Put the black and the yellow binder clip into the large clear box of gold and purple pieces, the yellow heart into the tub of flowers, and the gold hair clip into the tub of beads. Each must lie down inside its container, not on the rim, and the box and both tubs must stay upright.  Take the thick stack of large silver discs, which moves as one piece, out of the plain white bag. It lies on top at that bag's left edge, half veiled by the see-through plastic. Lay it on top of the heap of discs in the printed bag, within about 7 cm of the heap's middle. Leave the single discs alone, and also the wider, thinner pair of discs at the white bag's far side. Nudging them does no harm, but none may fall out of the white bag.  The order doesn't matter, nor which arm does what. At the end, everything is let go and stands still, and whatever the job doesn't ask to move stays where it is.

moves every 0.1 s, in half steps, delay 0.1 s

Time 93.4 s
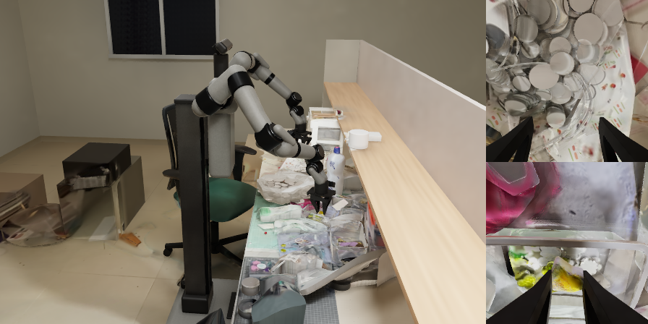C520 R579710653505600499585495448025e521616616 L574685783501600500431500572057e510575794

hold
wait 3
R500498500500500500514
R500498500500500500513
R500498500500500500512
hold
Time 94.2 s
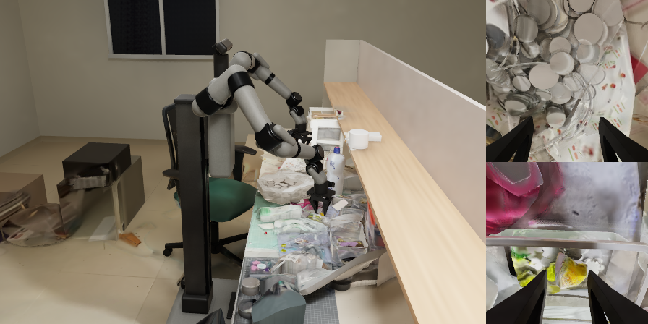C520 R579710653505600499585495448036e521616616 L574685783501600500431500572057e510575794

hold
hold
hold
R496466498499500490500
R492432497498500480500
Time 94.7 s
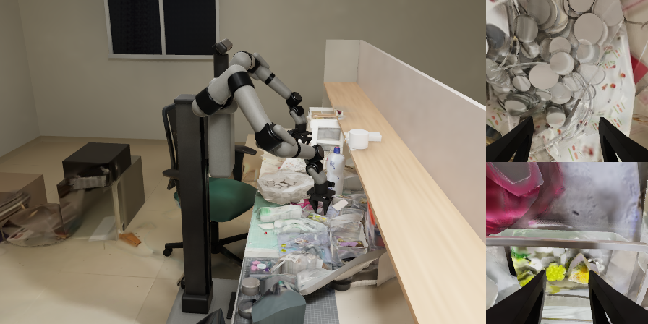C520 R579710654506600499585494448036e520615615 L574685783501600500431500572057e510575794

R481418490497500476500
R473424477495502474500
R461430474495504476500
R455434475497502478500
R473462479497502488500
